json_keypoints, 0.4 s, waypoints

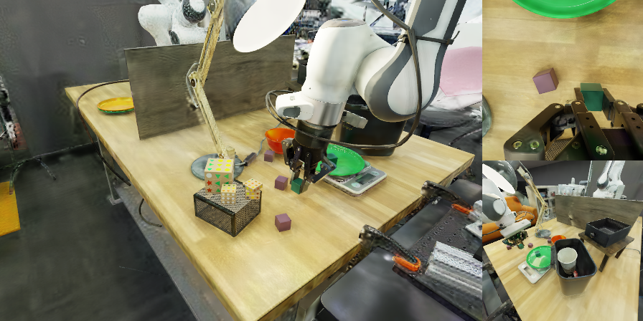R 386 135 48, 11 3 -99, -99 -3 -11, 27. Camera 35 587 423, 68 -54 -49, -61 -79 1
{"arm": {"points": [373.0, 130.8, 167.4, 409.5, 135.4, 50.8, 363.2, 134.0, 45.6]}}

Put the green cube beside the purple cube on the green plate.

{"arm": {"points": [373.4, 45.5, 202.2, 391.1, 39.7, 83.3, 373.7, 49.6, 81.9]}}
